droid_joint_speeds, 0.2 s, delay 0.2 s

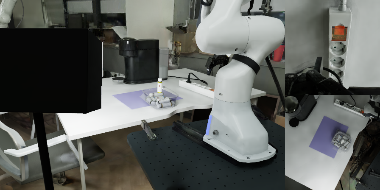R joints -15 18 -18 -129 37 152 -76, 490 -303 138, 25 5 -97, -20 98 0, 88. Camera -562 512 444, 89 -33 -32, -35 -94 0

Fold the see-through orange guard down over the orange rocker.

done
